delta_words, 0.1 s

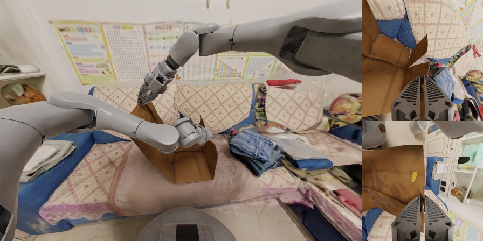R -205 181 504, -69 70 19, -72 -69 -9, 9. L 159 410 494, 43 62 65, 76 -64 10, 9. Base. Camera 705, 0 50 87, 100 0 0

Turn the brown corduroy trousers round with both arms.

R tipaway 0 close 9 L right 1 down 1 tipaway 0 close 9 B500500500
